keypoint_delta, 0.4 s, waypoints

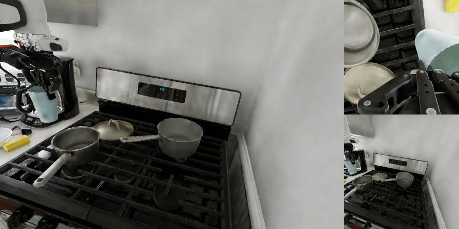R -422 253 585, -5 99 14, -89 -11 43, 4. Camera 486, 5 43 90, 99 -11 0

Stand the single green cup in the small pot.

R637485414497500498506502496
